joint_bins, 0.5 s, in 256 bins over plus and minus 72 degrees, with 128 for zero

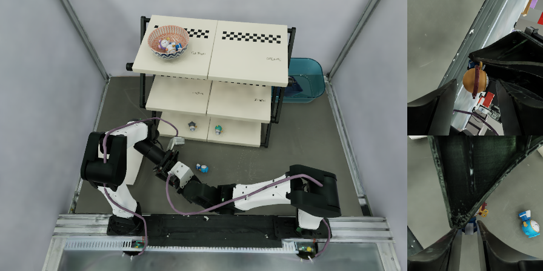R joints 82 100 52 15 28 13, 133 129 94, 56 67 -48, 78 -62 5, 19. L joints -9 101 56 -75 54 34, 144 154 102, -43 -75 -50, -21 -46 87, 53. Camera -145 21 958, 49 3 -87, 2 -100 -3

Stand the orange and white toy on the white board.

128 128 128 128 128 128 0 128 128 128 128 128 129 33
